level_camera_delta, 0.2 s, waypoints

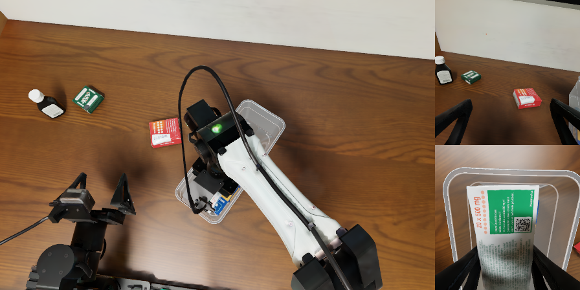R -9 656 122, -9 98 -15, -81 1 59, 49. L -249 585 118, 6 12 99, 99 -11 -4, 89. Camera 761, -1 95 31, 100 1 0

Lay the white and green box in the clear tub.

R504543500498501499494 L500500500500500500500
